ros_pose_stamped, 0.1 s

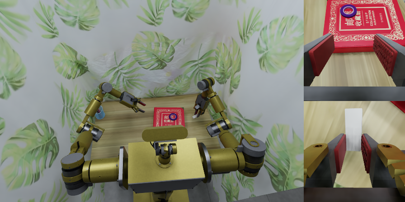R 479 -347 96, -17 11 -98, 87 48 -10, 21. L 513 88 205, -13 -73 -67, -98 17 0, 54. Camera -193 46 1306, 57 -2 -82, -7 -100 -3
right_pose: {position: {x: 0.4790, y: -0.3470, z: 0.0960}, orientation: {x: -0.509, y: -0.855, z: -0.002, w: 0.100}}
right_gripper: {position: 0.0206}
left_pose: {position: {x: 0.5126, y: 0.0882, z: 0.2054}, orientation: {x: 0.587, y: -0.701, z: 0.261, w: 0.308}}
left_gripper: {position: 0.0535}

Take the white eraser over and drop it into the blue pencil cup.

right_pose: {position: {x: 0.4798, y: -0.3365, z: 0.1061}, orientation: {x: -0.518, y: -0.849, z: -0.016, w: 0.102}}
right_gripper: {position: 0.0143}
left_pose: {position: {x: 0.5123, y: 0.0851, z: 0.2047}, orientation: {x: 0.585, y: -0.703, z: 0.261, w: 0.309}}
left_gripper: {position: 0.0554}
